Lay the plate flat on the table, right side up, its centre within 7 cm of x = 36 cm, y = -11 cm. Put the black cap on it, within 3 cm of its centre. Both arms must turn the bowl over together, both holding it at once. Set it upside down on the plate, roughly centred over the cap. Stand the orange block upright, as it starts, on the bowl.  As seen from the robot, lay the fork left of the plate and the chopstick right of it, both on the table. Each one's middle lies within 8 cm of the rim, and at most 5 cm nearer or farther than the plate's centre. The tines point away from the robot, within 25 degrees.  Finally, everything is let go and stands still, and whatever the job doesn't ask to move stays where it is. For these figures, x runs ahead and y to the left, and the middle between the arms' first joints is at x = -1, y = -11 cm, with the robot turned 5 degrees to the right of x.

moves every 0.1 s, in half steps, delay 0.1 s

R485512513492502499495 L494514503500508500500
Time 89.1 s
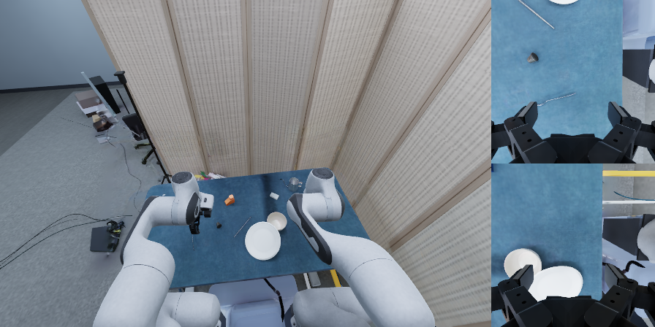C546 R561714359501600498504497400085e563628244 L438713360498600501499501400085e437629241

R470526523486504497495 L487528509500516500500
R456536538478504496492 L478546516500524500493
R454534542478506496495 L476554520500532500493
R456530540478506496491 L476556520500534498490
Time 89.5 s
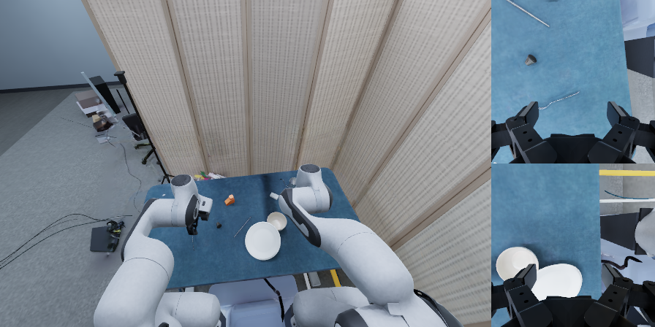C546 R554721365504599484500484401075e562623260 L434721362498600501480501402078e436627246

R454532538478504496494 L474556520500532498495
R455534536478506496491 L474556520500532500491
R456534538478506496494 L474558520500532500495
R456532538478506496491 L476558520500532500492
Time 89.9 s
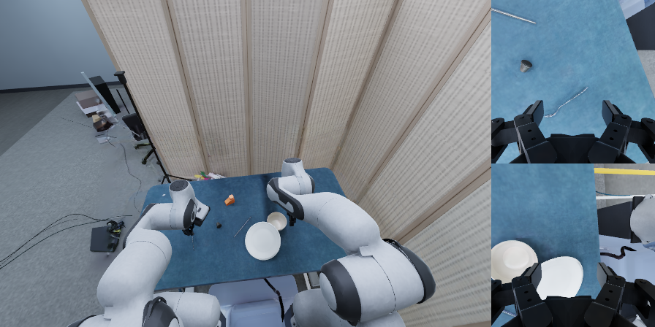C546 R545729372506595469496469405063e560622283 L429733366499600501457500410067e434624255

R454532538478506496494 L472556520500534500495
R454532540478506496491 L474556520500534500492
R454532540478506496494 L474556520500532500495
R454532540478504496491 L474558522500532500492
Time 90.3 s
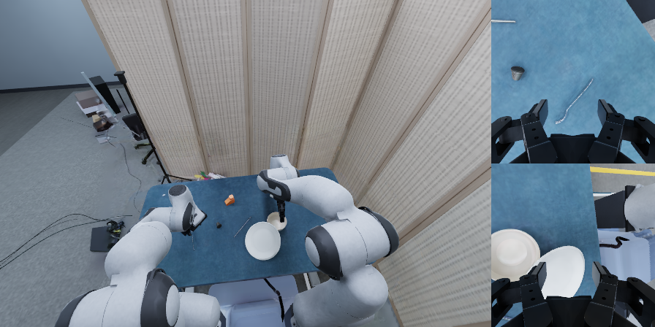C546 R537735379507589456492456410054e557625302 L424743369499600501438500422059e432622266

R454534538478504496494 L474556522500532500495
R456536538478506496491 L474556522498532498492
R457538536478506496495 L474556520498534498500
R461540535478506496493 L474556522500534498492
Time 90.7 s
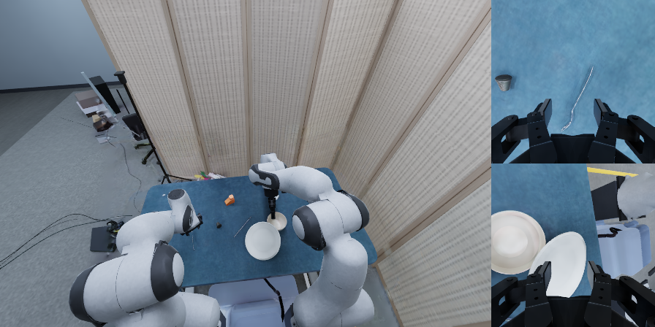C546 R528743386507581442487443419043e554635322 L419755373500600500420500440049e431621280

R461542535476506496500 L474556522500532500500
R463548533476506496494 L474556520500532500492
R467550531478506496500 L476554522500530500495
R480528518486504497500 L487532515500516498500
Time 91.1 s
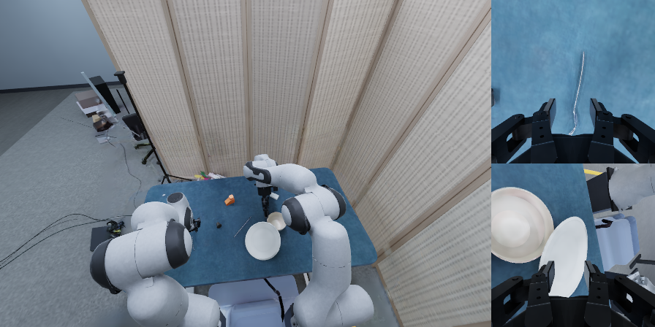C546 R520753392507570429482431430036e550650339 L413767376499600500407499462040e433623295

R485520513488502497500 L491520509500510498500
R485520511488502497500 L493512507500512500500
R483536515488504497500 L491518505500510500500
R489532511492504499500 L491516507500506500500
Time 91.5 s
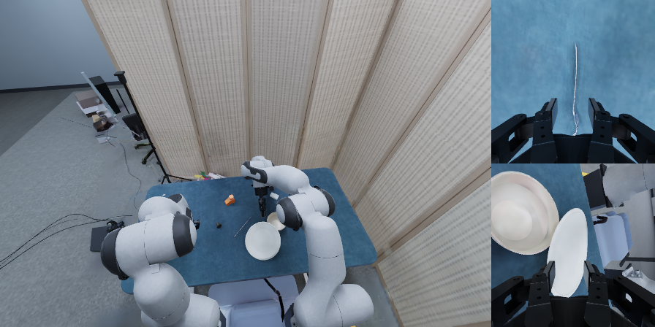C546 R516761395507562422479425438036e548663347 L411772378500600499404499472038e434625302

R493514509494502499500 L497506506
R493508505494500499500
R491516505492502497500
R494518503494502497500
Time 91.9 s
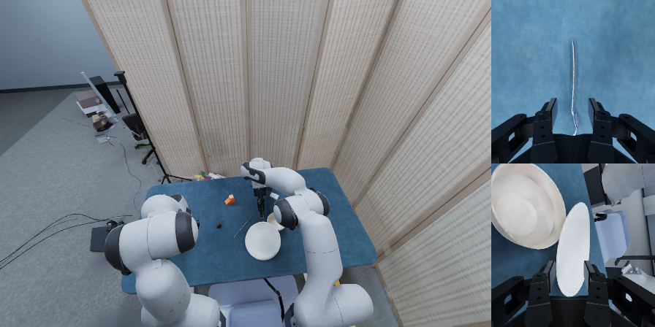C546 R515763396506559420478422441036e546670351 L411773379500600499404500473038e434626304

R495512506496502500500
R493510505496500500500
R494514503494502499500
R496510504
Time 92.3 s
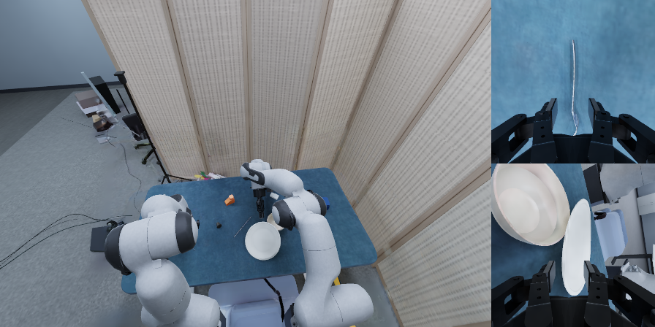C546 R514766397506557418477421444036e546675353 L411773379500600499404500473038e434626304

hold
hold
hold
hold
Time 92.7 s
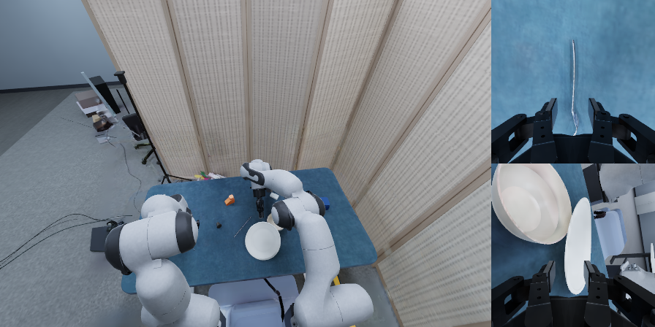C546 R514767397505556417476420445036e545677354 L411773379500600499404500473038e434626305

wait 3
R499512494 L500514498500500500492
R499522486498498500500 L500528498500502500492
R500526476498498500494 L500538500502502500489
R503522472500498500494 L500538500502502500495
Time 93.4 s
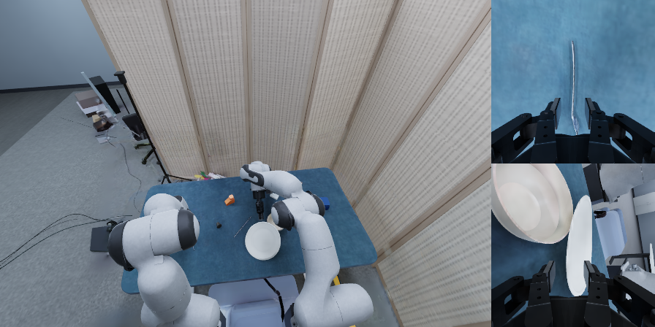C546 R514771394506554416476419446033e545677353 L411778378500600499403500474028e434628308

R504514476 L500528500
R504510480 L498522502
R503508488 L500512504
R503506492 L500508502
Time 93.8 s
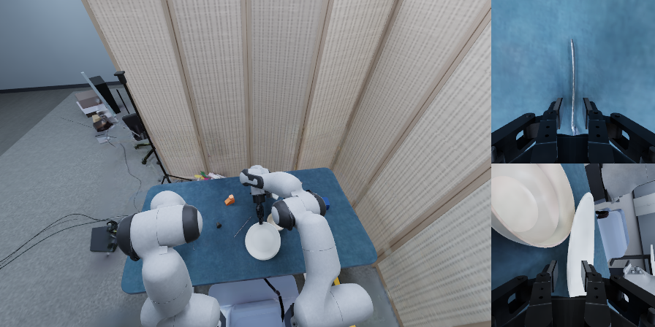C546 R514773391506555417476420445029e545674352 L411783378500600499403500474025e435630314

R500500496502500502470 L500504500500500502475
R500498498502500502470 L500502500500500502475
R500498498500500500474 L500500500500498502478
R502500498500500500483 L498500502502498500487
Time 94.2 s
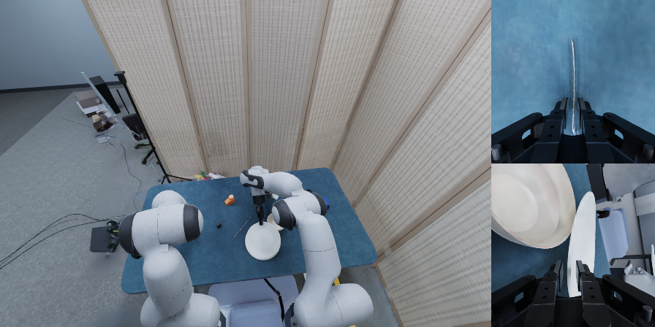C546 R514773390506555417477420445013e545673352 L411784378500600499403500474009e435630315

R502500498500500500491
hold
R500482498 L500484498
R500464500 L500466498
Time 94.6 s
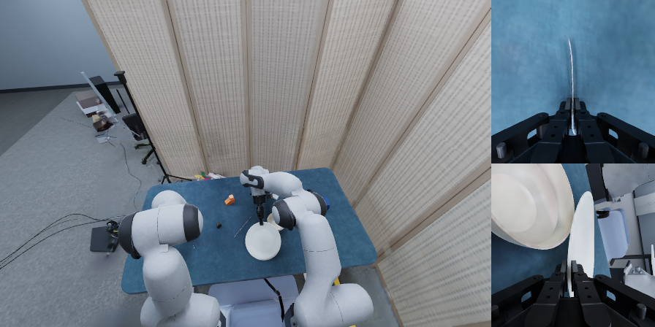C546 R514773390506555417477420445005e546672351 L411783378500600500403500474003e435629312

R500442498 L500444498
R500436498 L500436498
R500464496 L498462498
R498490498 L500490498
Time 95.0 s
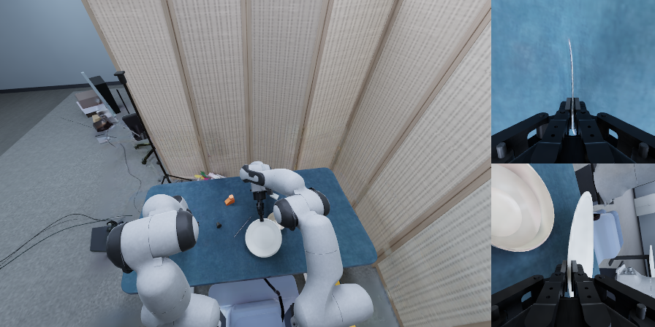C546 R514761390506556417477420444004e546667350 L411772379500600500403500474003e434626305

R498506496 L502506498
hold
L502496500
L500496500
